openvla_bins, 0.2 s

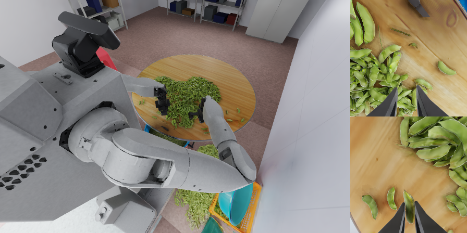R 195 38 1022, -2 60 80, -10 -80 59, 12. L -90 -41 1051, -1 60 80, -98 14 -12, 23. Camera 906, 0 -59 -80

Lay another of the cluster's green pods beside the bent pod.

141 135 137 128 122 119 31 141 139 121 128 127 127 67
